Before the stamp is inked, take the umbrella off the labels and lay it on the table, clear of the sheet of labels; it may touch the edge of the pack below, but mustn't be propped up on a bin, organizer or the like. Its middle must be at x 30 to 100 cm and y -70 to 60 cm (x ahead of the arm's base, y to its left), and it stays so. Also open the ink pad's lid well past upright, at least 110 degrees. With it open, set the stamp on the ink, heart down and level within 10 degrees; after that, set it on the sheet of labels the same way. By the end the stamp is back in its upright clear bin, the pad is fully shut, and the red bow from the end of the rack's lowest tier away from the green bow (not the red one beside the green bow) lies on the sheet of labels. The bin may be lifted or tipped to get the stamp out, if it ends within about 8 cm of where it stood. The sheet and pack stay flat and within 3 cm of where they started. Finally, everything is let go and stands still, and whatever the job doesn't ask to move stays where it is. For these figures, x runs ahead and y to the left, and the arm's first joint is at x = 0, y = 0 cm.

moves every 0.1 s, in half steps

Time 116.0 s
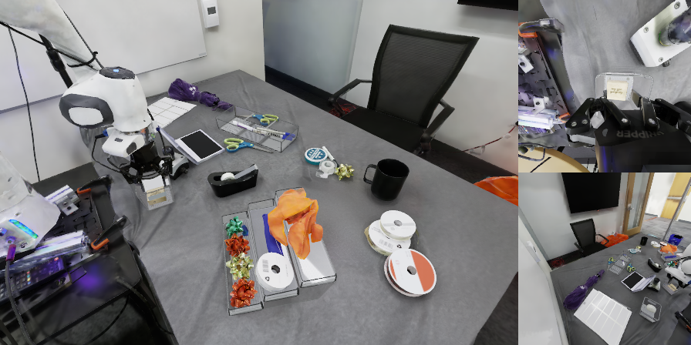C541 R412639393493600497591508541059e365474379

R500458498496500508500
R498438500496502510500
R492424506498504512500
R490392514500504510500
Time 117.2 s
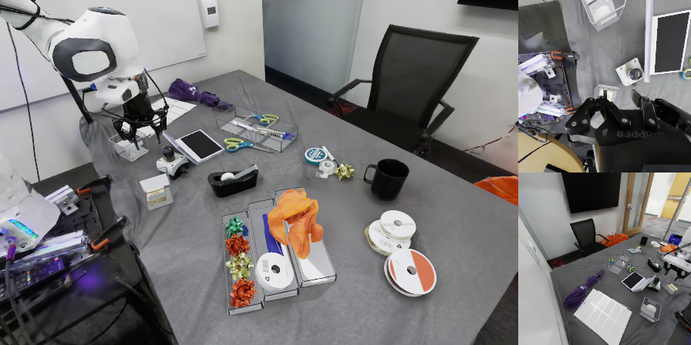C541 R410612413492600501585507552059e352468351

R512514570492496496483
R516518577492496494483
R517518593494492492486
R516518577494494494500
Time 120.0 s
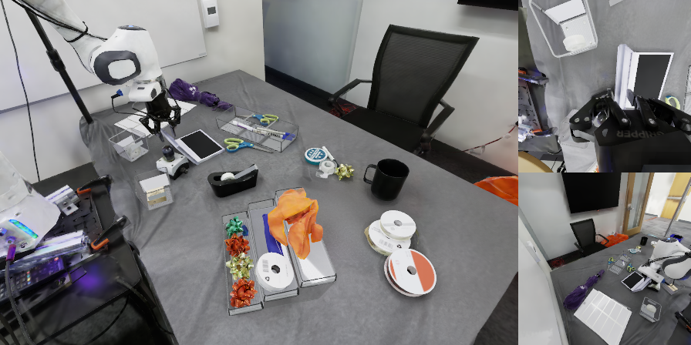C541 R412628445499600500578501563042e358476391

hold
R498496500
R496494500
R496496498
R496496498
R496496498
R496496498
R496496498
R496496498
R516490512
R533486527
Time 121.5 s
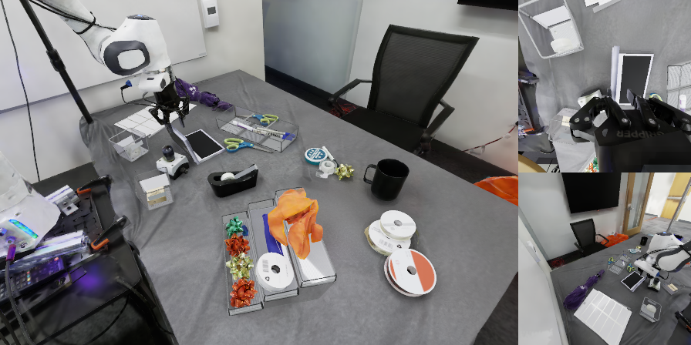C541 R421622453501600503578497562042e360477392

R572514554494500504500
R572526556494500504500
R572542556492500504500
R570552556492498504500
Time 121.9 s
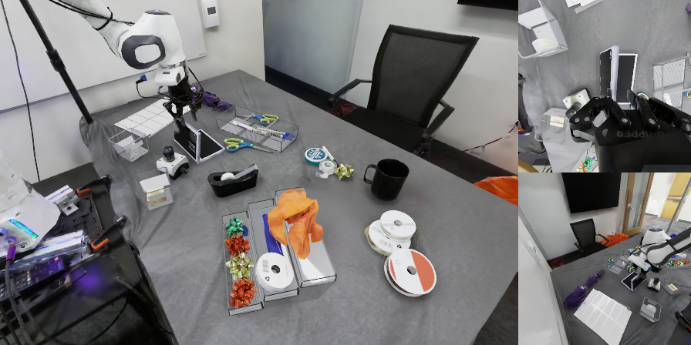C541 R431622460501600504578497562042e363482398

R566566552492498504500
R561576550492498504500
R555586544492498504500
R547588539492498504500
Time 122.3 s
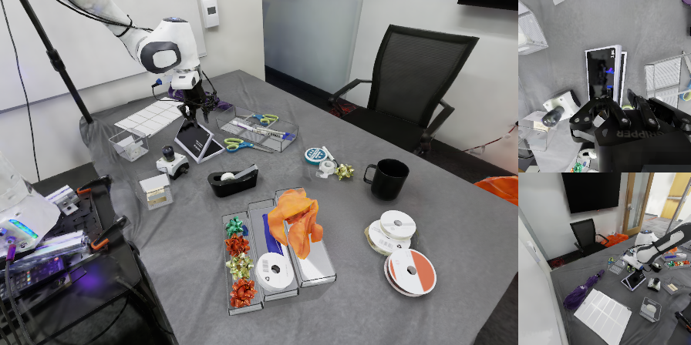C541 R440629466501600503578497562042e369489406

R533574529494498504500
R523568523494500504500
R517562519496500504500
R514556516496498504500
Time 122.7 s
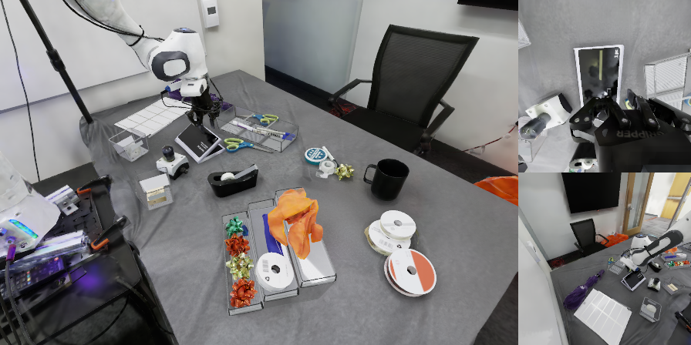C541 R443637469501600502578498562042e372496411

R512552514
R510544512
R508540510
R508540508
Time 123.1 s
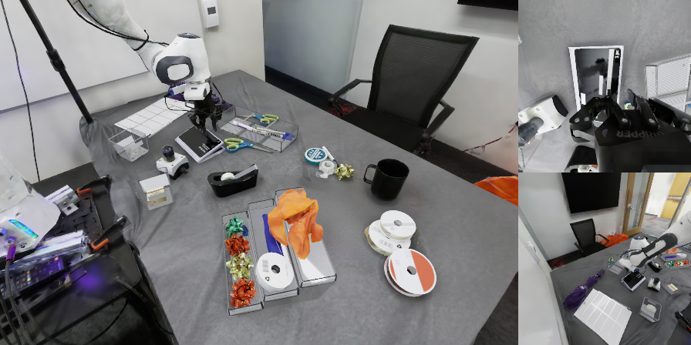C541 R444640470501600501578499562042e374499413

R506540508
R506542508
R506542508
R506536506
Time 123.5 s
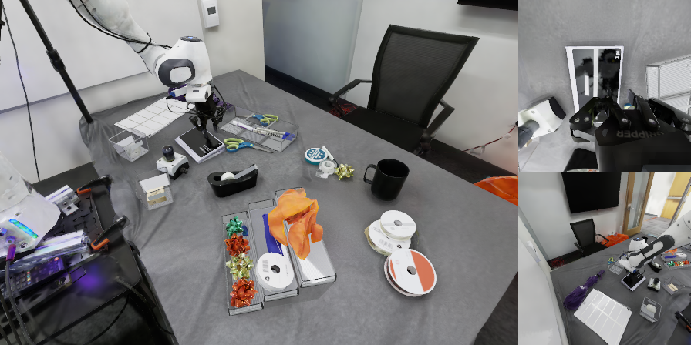C541 R445643471500600501578499563042e375501414

R506532506
R504526504
R504524504
R502522504
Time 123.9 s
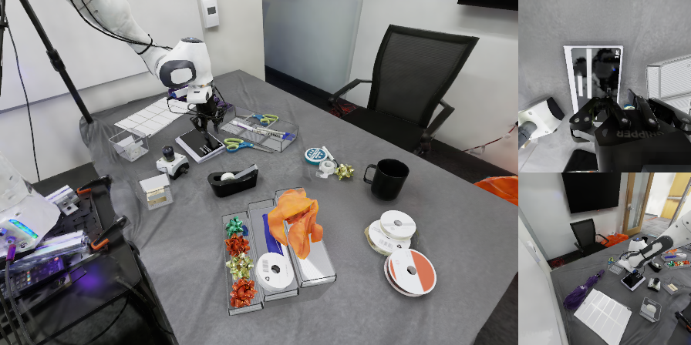C541 R445644471500600501578499563042e375502415

R502522504
R502520504
R502516502
R502508502
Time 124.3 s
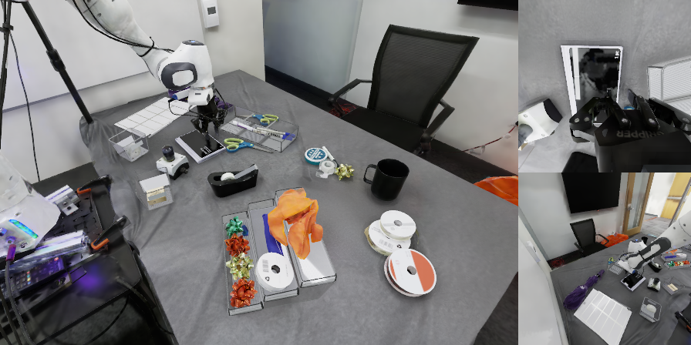C541 R446646472500600501578500563042e376503416

R500506500
R498506498
R498506498
R498506498
R498506498
R498506498
R498506498
R498506498
R498506498
R498506498
R498458494
R498410492
R501370472498496502500
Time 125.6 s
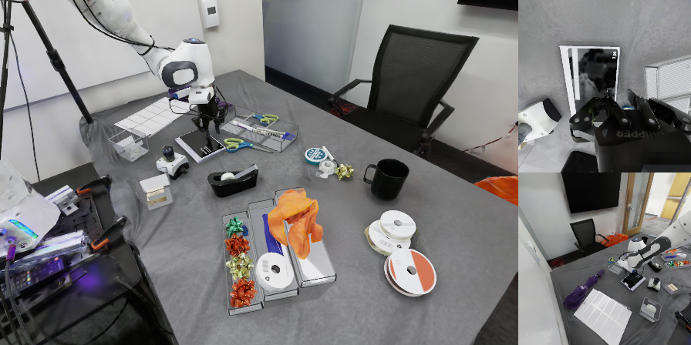C541 R447643472500600501578499563042e376502415

R501334452498492500500
R494360450498494500500
R489378416496488500500
R488398384496482500500
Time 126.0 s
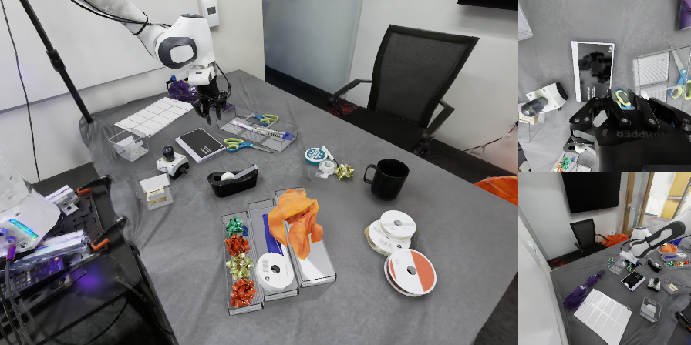C541 R451626468501600502575498566042e373493407

R490426368494478500500
R492442366496478500500
R490454372496480500500
R487464406498484500500
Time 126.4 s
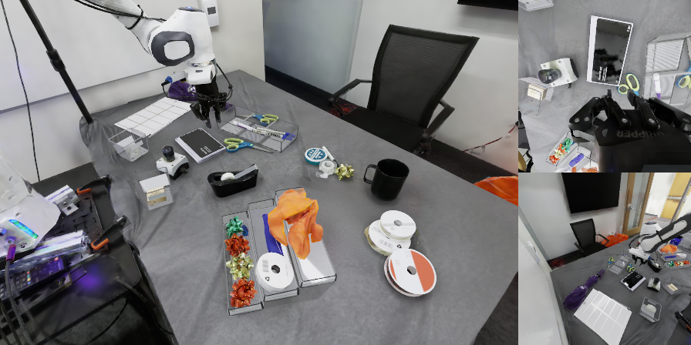C541 R454620451501600499568500573042e372486399

R489470410500484498500
R493474410500482496500
R497476398500480494500
R495476416500486494500
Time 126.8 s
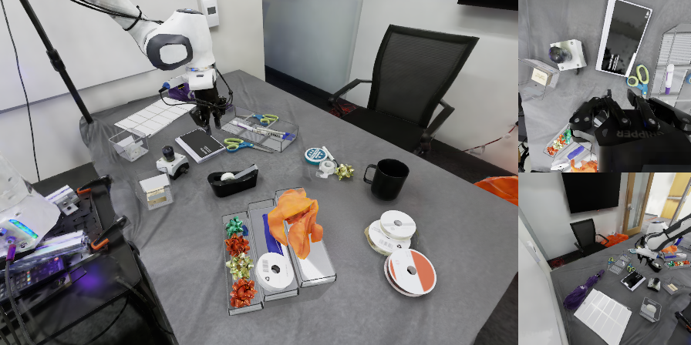C541 R455620441501600498563501578042e372483395

R497474414502484496500
R497474412502482496500
R499476402502480494500
R496476418502486494500
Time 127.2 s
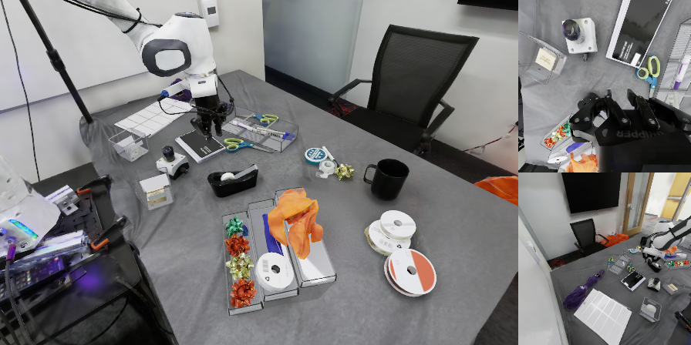C541 R458620427502600498556500583042e373481389

R495476416502484494500
R495476414502482496500
R497476406500480494500
R494476422500484496500
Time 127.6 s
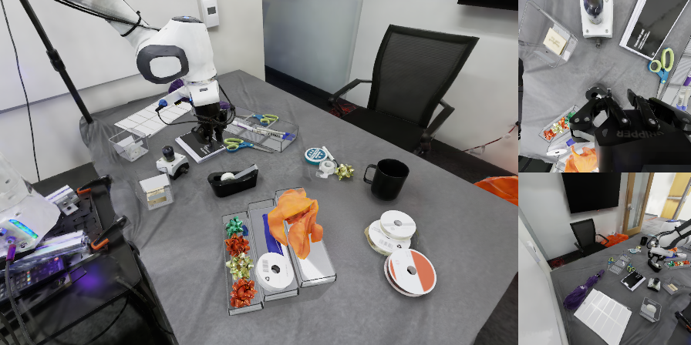C541 R460620415503600498549500587042e374479385

R494476420502484494500
R496476418502482494500
R499478408502480494500
R494478424502484496500
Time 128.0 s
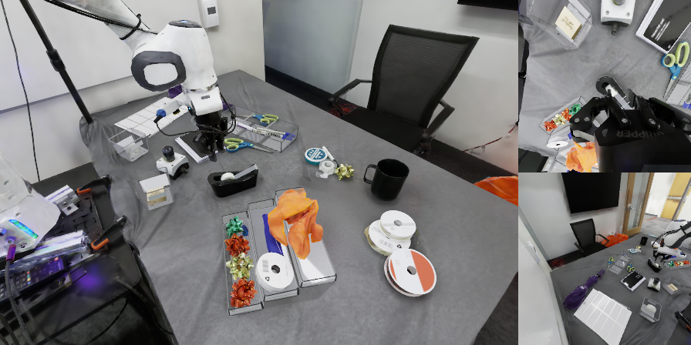C541 R463619405504600498543500590042e374478381

R494478422502484496517
R496478420502482494517
R499478412502480494514
R494480428502486494506
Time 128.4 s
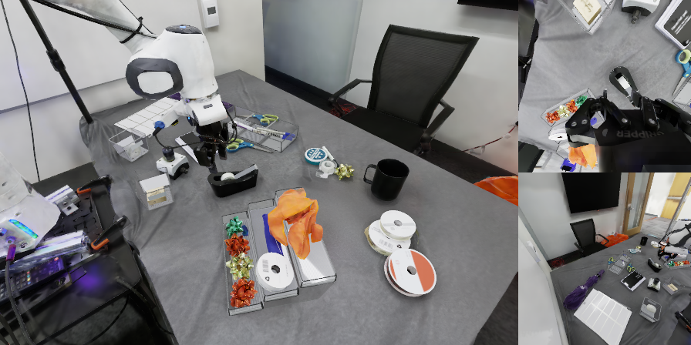C541 R465619391505600498535500594059e375477377

R494480426502484494500
R496480426502484494500
R499480416502480494500
R496480432502486496500
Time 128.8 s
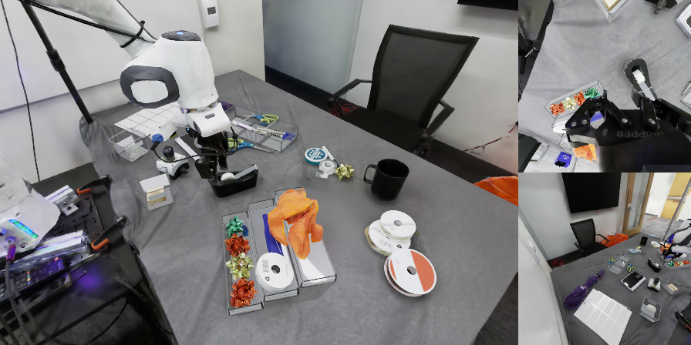C541 R468619379506600498527501596060e376477373

R496480430504486496500
R498480428504484494500
R500480420504482494500
R498480436504486494500
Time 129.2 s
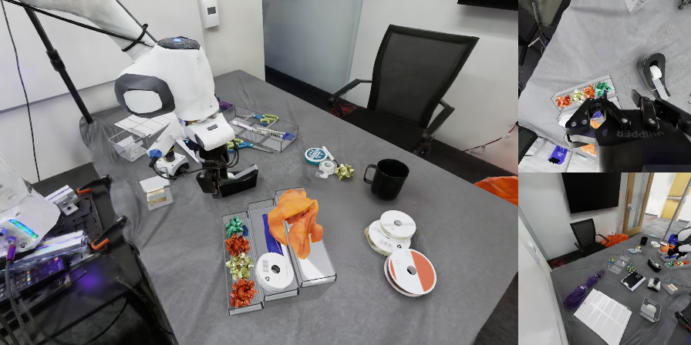C541 R470619367507600498519501598060e378477370

R498480434504486494500
R502482432502484494500
R506482422502482494500
R506482438502486494500
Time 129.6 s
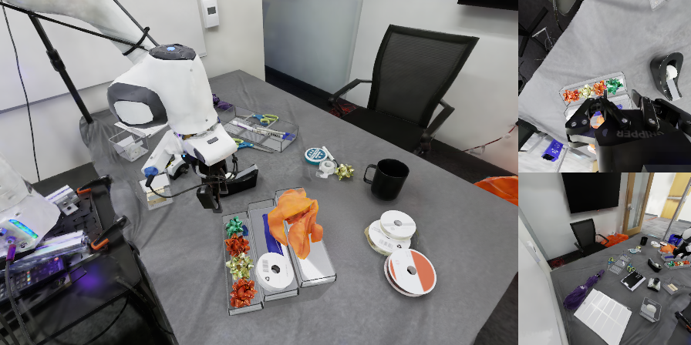C541 R471618356508600499512500599060e379477367

R510482434502486494500
R512484430502484494500
R514488420502482494500
R512490436500486496500
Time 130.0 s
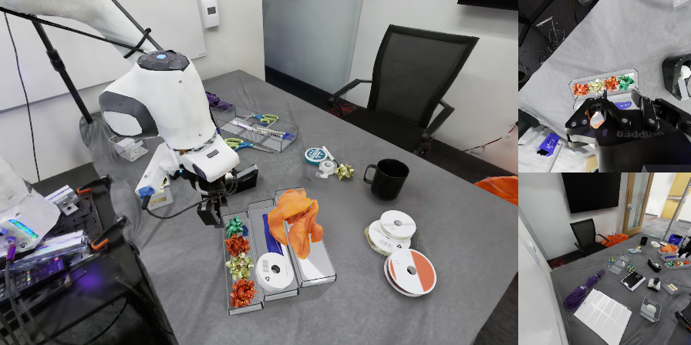C541 R473617344510600500504499600060e380477363

R514492434500486496500
R516494432500484496500
R518494425500482496500
R512494438500486498500
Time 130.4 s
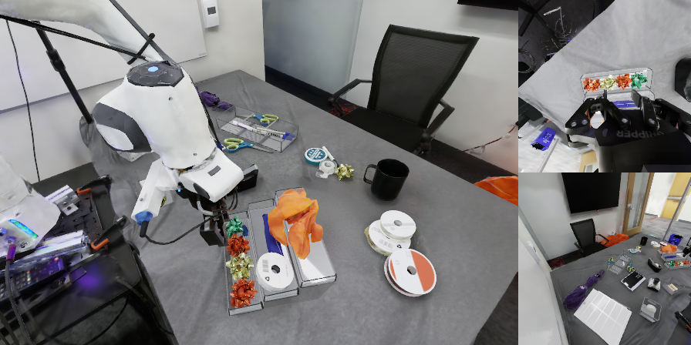C541 R476617333512599500496500600060e382478360

R514502436500486498500
R516510436502484500500
R520516429502482500500
R516514442502486500500
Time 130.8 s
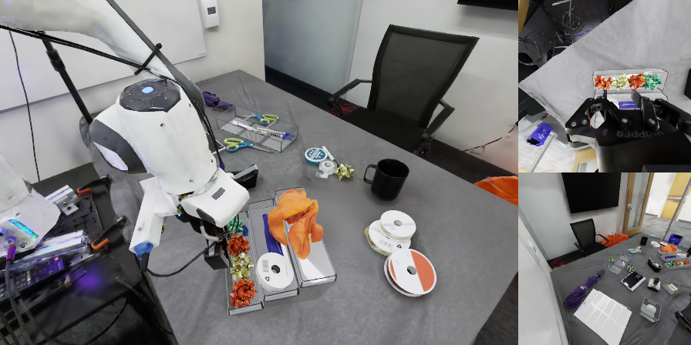C541 R478619322513599501488501599060e387481357

R515534456502490500500
R517548474502492500500
R517558482502492500500
R514544486
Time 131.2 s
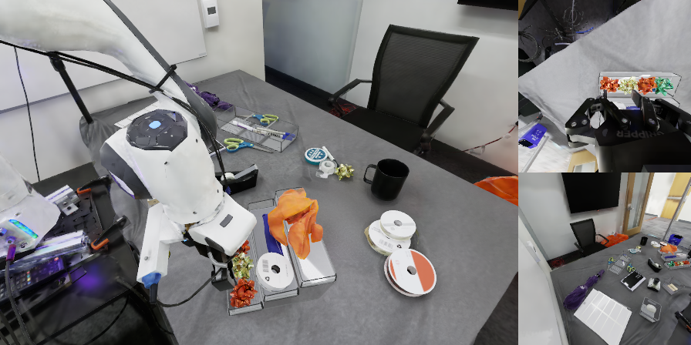C541 R479627317512599503484499599060e393486355

R514538488
R516530492
R514524496
R512520496
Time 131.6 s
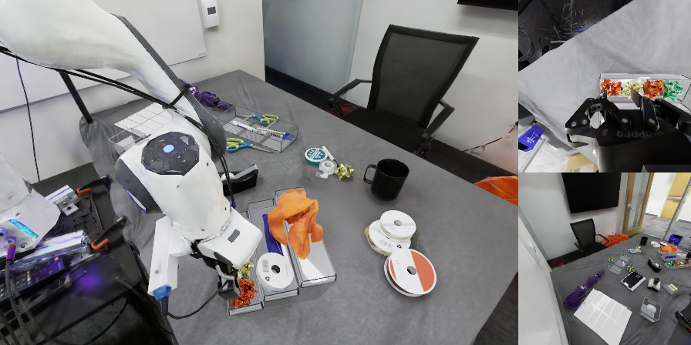C541 R480634317511599504483498599060e398490354

R510516494
R510512494
R510508494496502496500
R510506494496502496500
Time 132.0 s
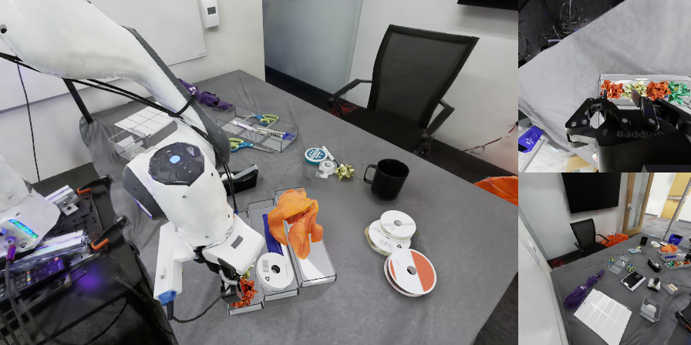C541 R481638317511599503483498599060e400493354

R508506494
R508502496
R506496494
R506490494
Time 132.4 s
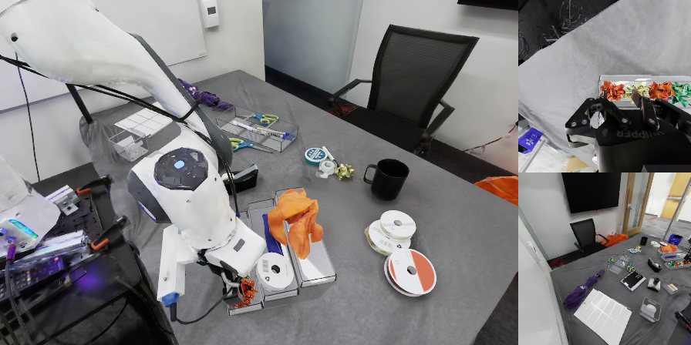C541 R481640317511599503483499599060e402494354

R506486494
R504486494
R504486496
R502488498
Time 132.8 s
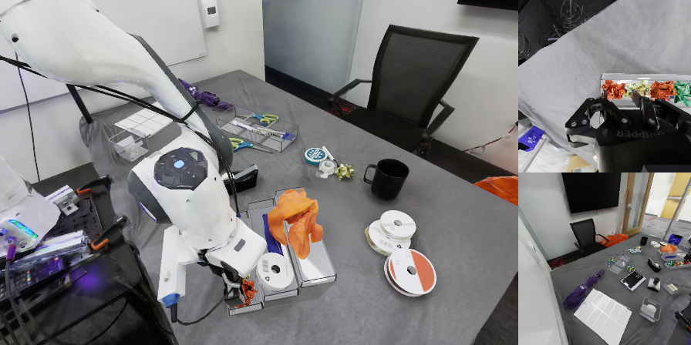C541 R482640316512599502484500599060e402494353

R498488500
R496490502
R494490504
R494492504
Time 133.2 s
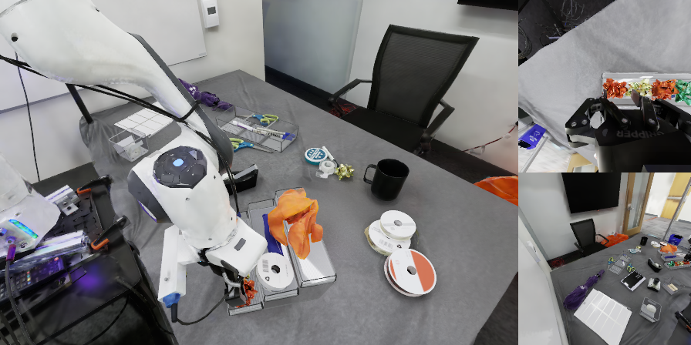C541 R483639316513599501484501599060e402494353

R494494504
R494496504
R494498502
hold
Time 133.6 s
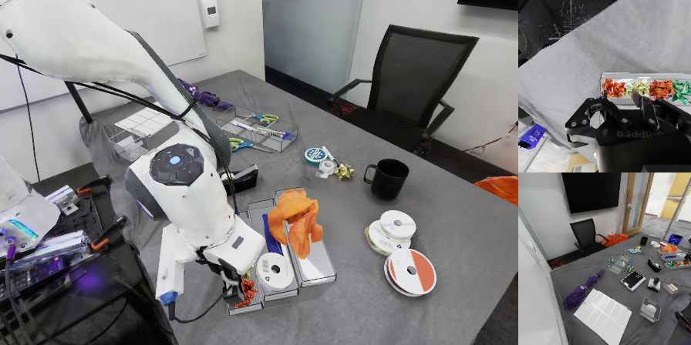C541 R482638316513599502484500599060e401493353

hold
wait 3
R506510498
R510518496
R510520496
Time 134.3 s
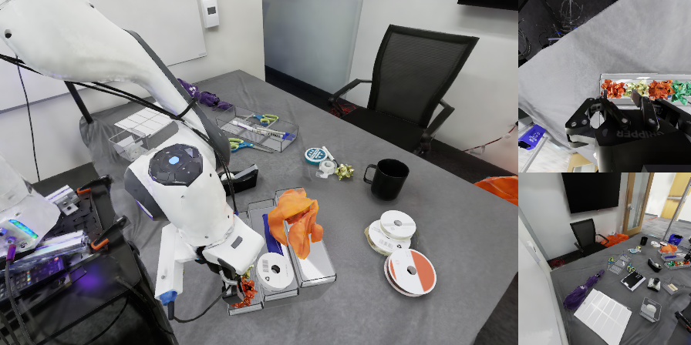C541 R482638317513599502484500599060e401493353

R510526494
R512530494
R512534494
R514536494
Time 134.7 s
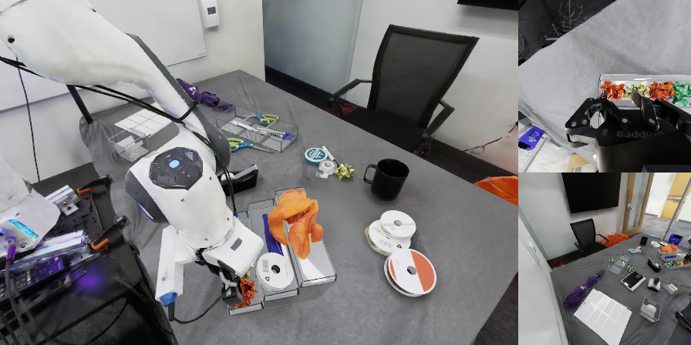C541 R482640317513599502484500599060e401494353

R516536494
R518536493
R518530493
R518524493
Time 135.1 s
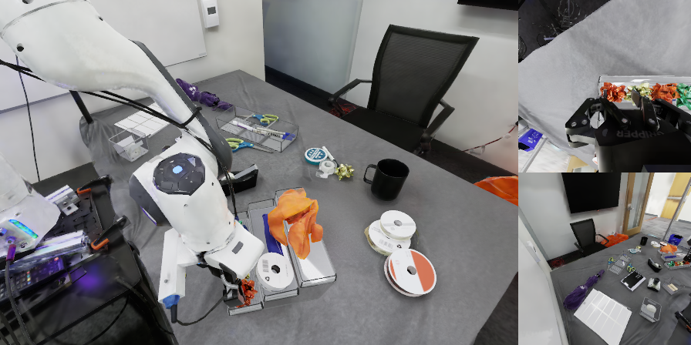C541 R482642317513599502484500599060e403495352

R516520492
R516518492
R514518492
R514518492
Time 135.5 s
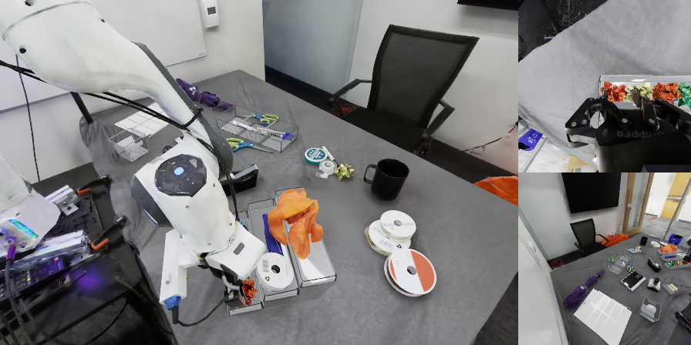C541 R482643317513599502484500599060e403496352

R512516494
R510514496
R506508498
R502504498
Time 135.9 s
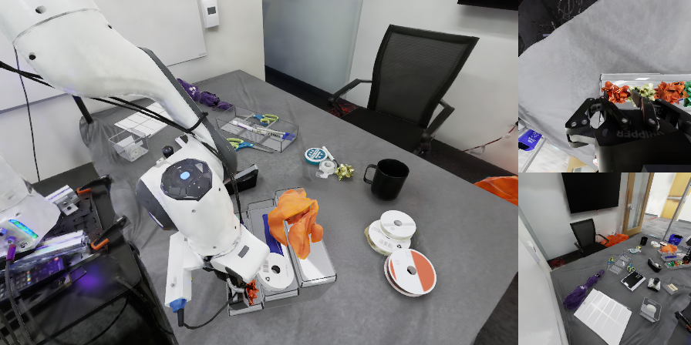C541 R484645316513599502484500599060e405498352

hold
R498502498
R496502498
R496502498
R496500498
R496500498
R496500498
R496500498
R496500498
R496500498500500500460
R496500498500500500460
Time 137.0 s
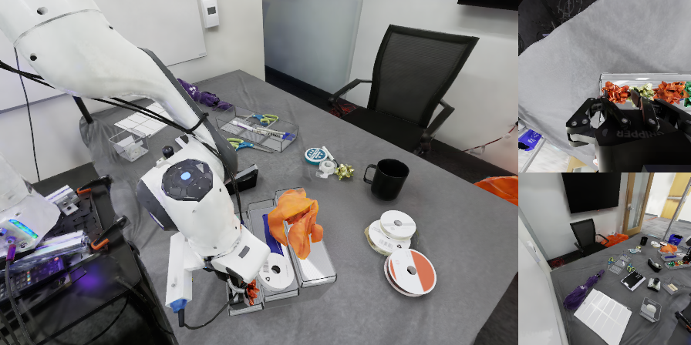C541 R484645316513599502484500599052e405498352

R496500498500500500460
R496502500500498500460
R496502504500498500462
R496502508500498500470
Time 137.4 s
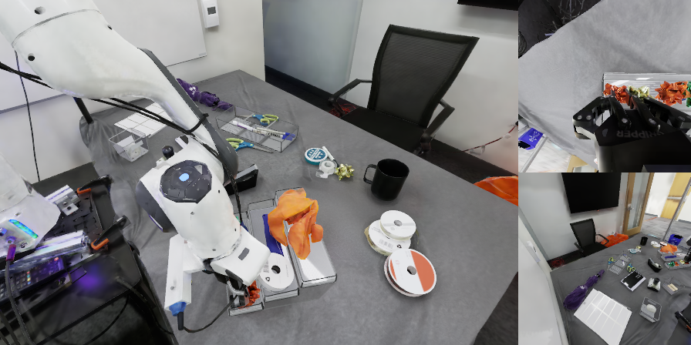C541 R484644315513599502484501599027e405498352

R496504510502500502473
R496504510502500502473
R496504510502500502474
R496504510
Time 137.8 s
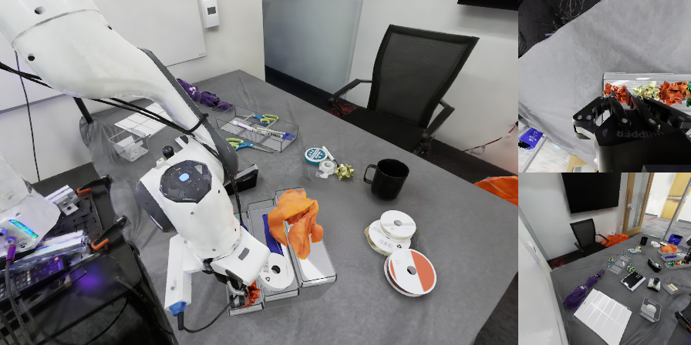C541 R484644315513599501483501599027e405498352

R496504510
R496504510
R496504510
R496504510
R496504510
R496504510
R496504510
R496504510
R496504510
R496504510
R496504510
R496504510
R496504510
R496504510
R496504510
R494504510
R488458510
R482412507
R474368511
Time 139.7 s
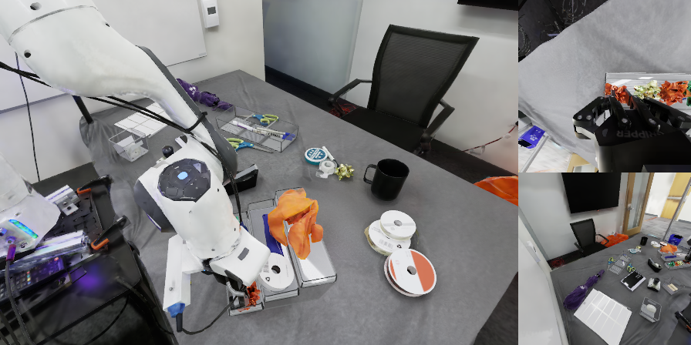C541 R484641313513599500483502599026e403496352

R465332523
R465358529
R446370562506502502490
R429384590506500502490
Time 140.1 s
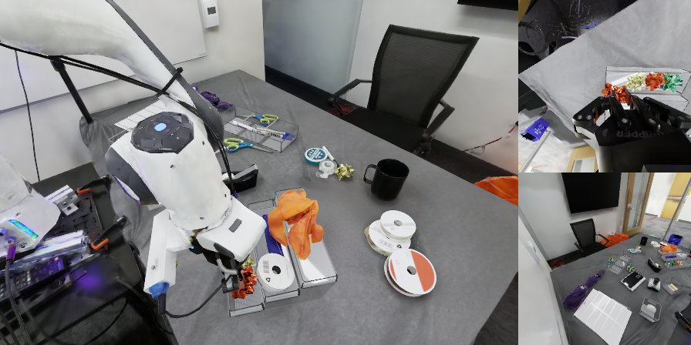C541 R483623314515599500482503598026e393486355

R423414610504500504490
R422434622506500504490
R424452622506500504490
R437466588
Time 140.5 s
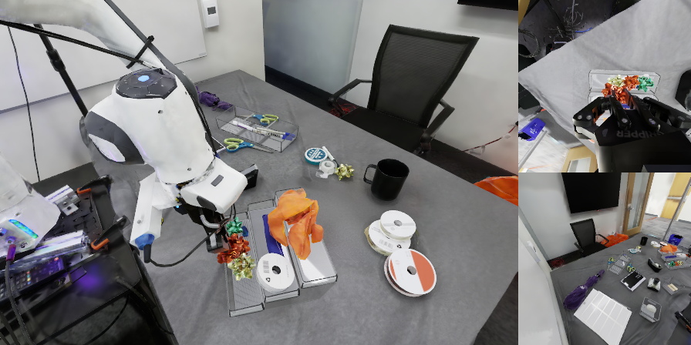C541 R476616329513599501480501598026e382478358

R441472582
R444474580502500500490
R443474590
R454474577
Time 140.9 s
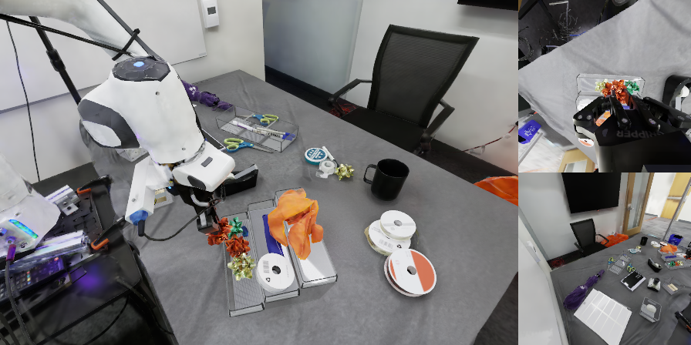C541 R470616339511599502479500598025e377475359

R454474581
R451472585502500496490
R447474594
R454474579
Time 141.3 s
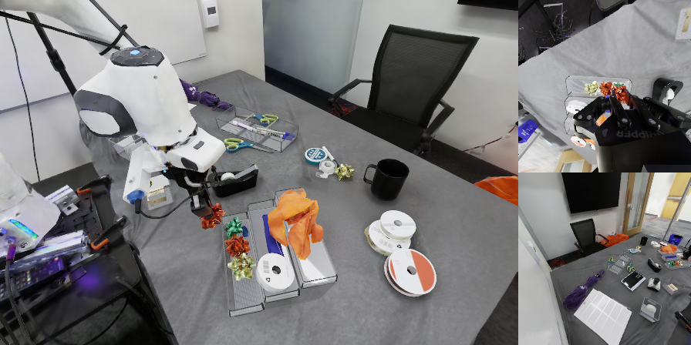C541 R465615347511599502478501598025e372473360

R453474583
R451474587502500496490
R447474594
R456474579
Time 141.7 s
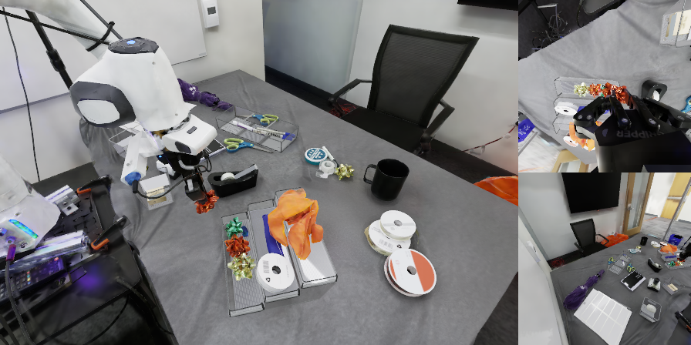C541 R460615360511599502477501597025e367472360

R454474581
R451474583502500496490
R447476592
R454476577
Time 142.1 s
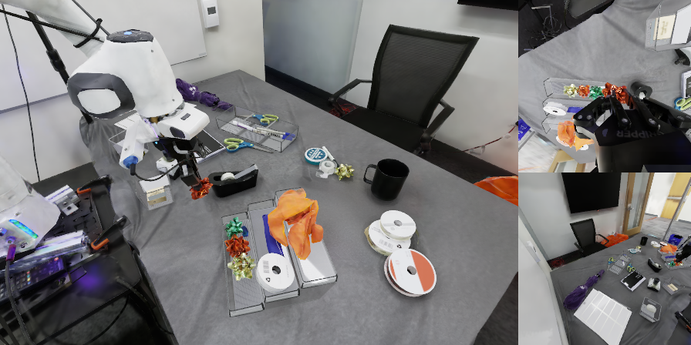C541 R455614370511599502476501597025e363470360

R452476579502500496490
R450476581
R445478588502500496490
R454478573
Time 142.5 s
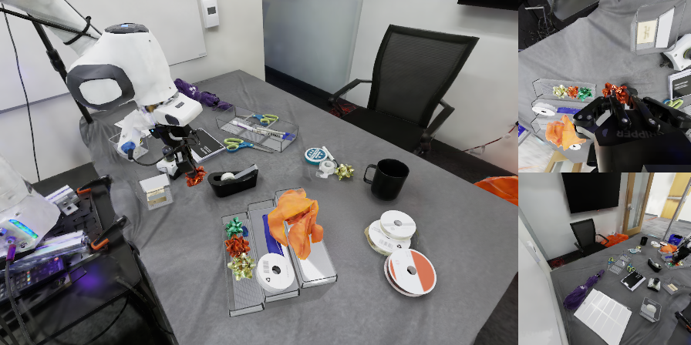C541 R450613381511599502475501597025e360470361

R454478573
R452478575502500498490
R445478584
R454480569
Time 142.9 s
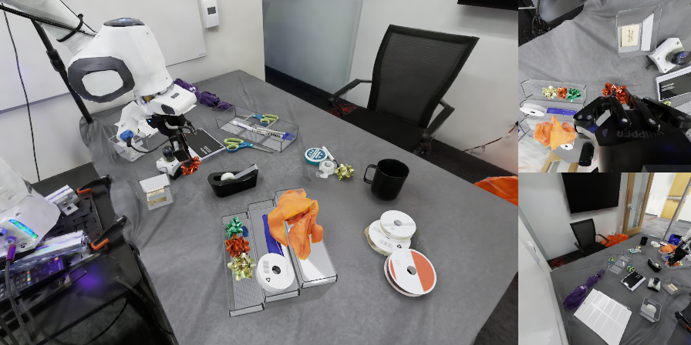C541 R445613392511599503474500596025e358469362

R450480571500500498490
R448480570
R442480580500500496490
R450480563
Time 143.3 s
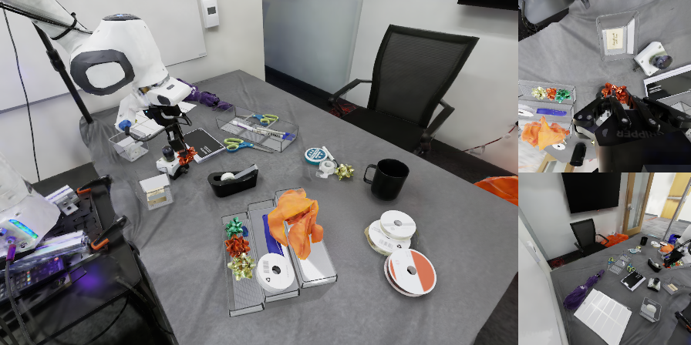C541 R439613403512599503472500596025e357469363

R448482564
R446482566500500498490
R442482576
R450482561
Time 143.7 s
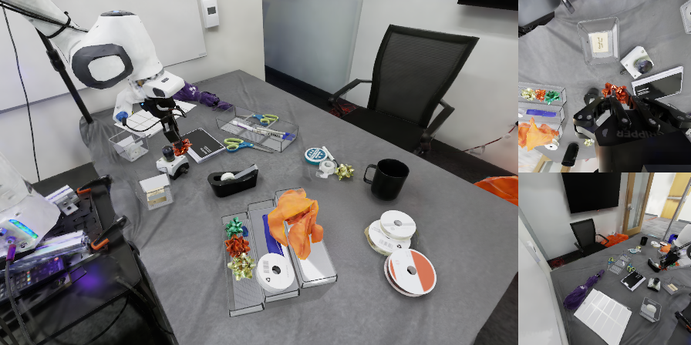C541 R433613413512599504471500596025e355469365

R450482561500500498490
R448484562
R444484572
R454484559
